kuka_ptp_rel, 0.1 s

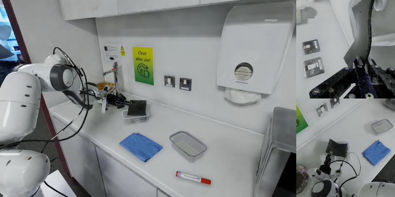R joints 36 36 3 -94 -80 101 49, 672 233 82, 62 -73 -27, -5 31 -95, 11. Camera 58 -550 574, 65 64 -42, 69 -73 -4

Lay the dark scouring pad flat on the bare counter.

PTP_REL {A1 -0.11, A2 -0.35, A3 0.06, A4 -0.06, A5 0.19, A6 0.08, A7 -0.27}
GRIP(0.0)
